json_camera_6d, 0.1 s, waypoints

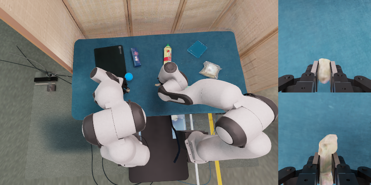R 167 -65 1126, 0 21 98, 21 96 -20, 14. L -89 -17 1136, 53 30 79, -24 95 -20, 13. Camera 1183, 0 -22 -98
{"right": {"position": [0.167, -0.065, 1.126], "rotation": [0.977, -0.209, 0.041, 0.213, 0.956, -0.204], "gripper": 0.014}, "left": {"position": [-0.089, -0.017, 1.136], "rotation": [0.812, 0.079, -0.578, -0.236, 0.951, -0.202], "gripper": 0.013}}

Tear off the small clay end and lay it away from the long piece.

{"right": {"position": [0.180, -0.069, 1.182], "rotation": [0.968, -0.243, 0.055, 0.249, 0.945, -0.210], "gripper": 0.000}, "left": {"position": [-0.108, 0.001, 1.173], "rotation": [0.869, 0.114, -0.482, -0.243, 0.946, -0.215], "gripper": 0.000}}
